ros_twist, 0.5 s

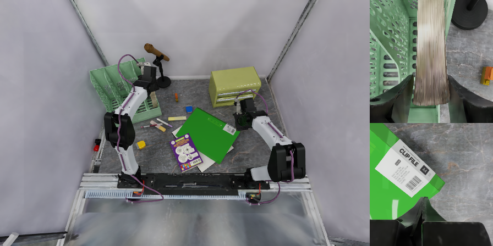R 289 -264 81, 42 6 -91, 13 -99 0, 0. L 518 250 183, 75 27 -61, 33 -94 0, 41. Camera -165 7 948, 49 3 -87, 1 -100 -3

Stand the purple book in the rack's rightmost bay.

right_twist: {linear: {x: 0.000, y: 0.000, z: 0.000}, angular: {x: 0.00, y: 0.00, z: 0.00}}
right_gripper: {position: 0.000}
left_twist: {linear: {x: -0.163, y: -0.069, z: 0.031}, angular: {x: -0.49, y: 0.22, z: -0.54}}
left_gripper: {position: 0.047}
